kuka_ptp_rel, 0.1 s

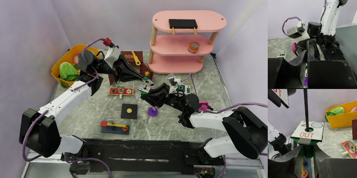R joints 36 82 23 80 -35 31, 221 1 246, 27 92 28, 93 -17 -32, 18. L joints -24 78 60 47 78 -25, 226 28 373, -22 -97 10, -98 21 -6, 2. Camera -144 44 846, 55 1 -83, 2 -100 1

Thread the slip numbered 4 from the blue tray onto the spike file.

R: GRIP(0.0)
L: PTP_REL {A1 0.03, A2 0.20, A3 0.10, A4 0.67, A5 -0.32, A6 -0.50}
L: GRIP(0.0)
